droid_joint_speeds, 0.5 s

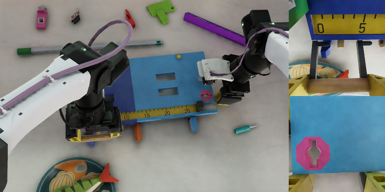R joints 3 120 88 -59 -24 -94, 388 -223 36, -3 41 -91, 99 10 1, 50. L joints -38 115 92 -77 10 -43, 254 75 78, -24 -2 -97, 10 -99 0, 65. Camera 3 2 859, 40 -5 -91, -3 -100 4

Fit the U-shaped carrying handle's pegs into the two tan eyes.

[0.00, -0.01, 0.00, 0.01, -0.01, 0.00, 0.47, 0.00, 0.00, 0.00, 0.00, 0.00, 0.00, 0.41]
